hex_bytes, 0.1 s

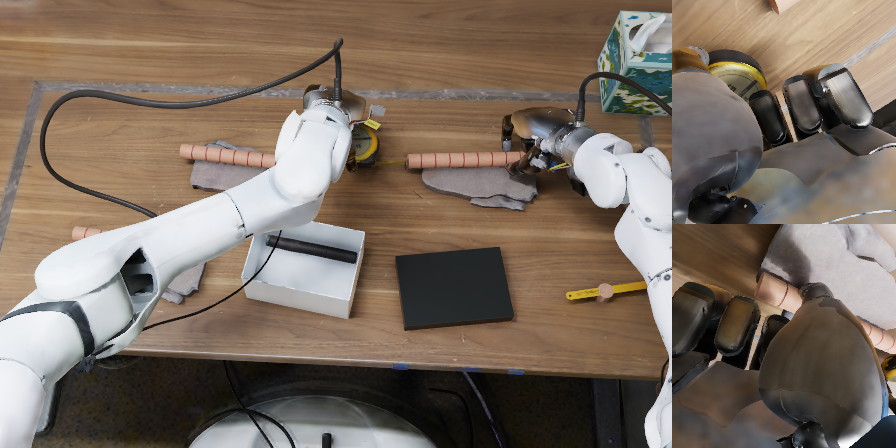R 274 1079 653, -21 98 2, -6 0 -100, 19, tips -18 -152 238, -19 -179 239, -3 -143 149, 20 -139 146, 38 -145 136. L 14 1075 671, 0 100 -1, -7 1 100, 68, tips -28 124 243, -29 206 244, -4 148 150, 15 150 144, 34 154 132. Camera 1114, 0 90 44, 100 0 0

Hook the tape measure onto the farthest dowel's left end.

8007FC801800800800E6D8008008008008008008008008008008008008008008007F97FD8018008008006BC800800800800800800800800800800800800800800800
